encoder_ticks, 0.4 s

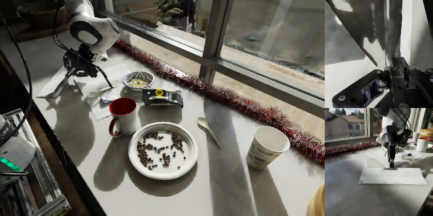R joints 14 21 9 -134 47 121 -58, 295 -311 30, 50 55 -67, 49 46 74, 8. Camera -539 -140 485, 53 -51 -67, -68 -73 2
2202,2288,2154,523,2586,3427,1384,8

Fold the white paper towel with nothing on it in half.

2186,2298,2154,541,2585,3396,1352,0
